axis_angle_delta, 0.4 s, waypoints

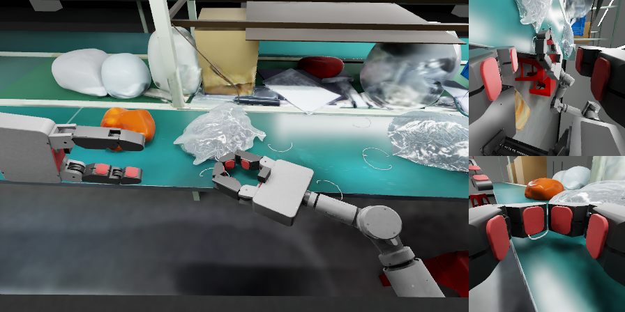R 611 63 40, 50 86 -10, 86 -51 -2, 1. L 536 260 139, 18 -93 -31, 0 -32 95, 106. Base. Head 0 46. Camera 137 1 574, 69 0 -72, 1 -100 0

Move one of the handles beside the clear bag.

right position: 0.2 0.4 -1.1; rotation: 0.75 -0.64 -0.14 0.7; gripper: 0.0
left position: 0.0 0.0 0.0
base: 0.0 0.0 0.0
